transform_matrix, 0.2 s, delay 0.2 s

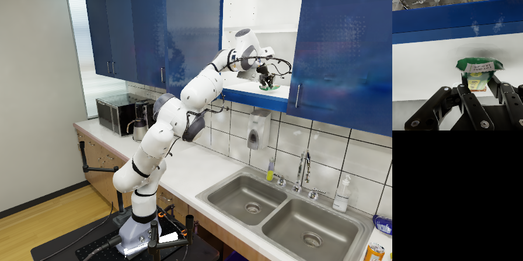R 675 -195 867, 67 -5 -74, 9 100 1, 36. Camera -471 -833 1081, 65 67 -35, 72 -70 0
matrix: -0.740 0.086 0.667 0.675 0.070 0.996 -0.051 -0.195 -0.669 0.009 -0.744 0.867; gripper: 0.036

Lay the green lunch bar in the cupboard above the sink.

matrix: -0.718 0.103 0.689 0.706 0.072 0.995 -0.074 -0.204 -0.693 -0.004 -0.721 0.857; gripper: 0.000
